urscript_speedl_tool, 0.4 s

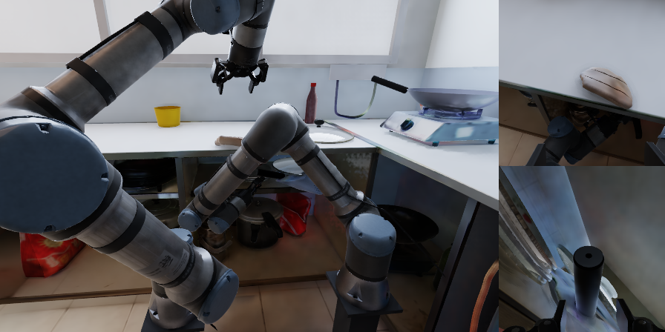R 52 469 1051, 57 -23 79, 29 -84 -45, 49. L -41 53 756, -22 76 60, 94 0 34, 88. Camera 935, 0 35 94, 100 0 0

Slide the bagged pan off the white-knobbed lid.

speedl(in_tool([0.004, -0.007, 0.003, -0.02, 0.00, -0.01]), a=5) # right
rq_move(111) # right
speedl(in_tool([0.000, 0.000, 0.000, 0.00, 0.00, 0.00]), a=5) # left
rq_move(0) # left
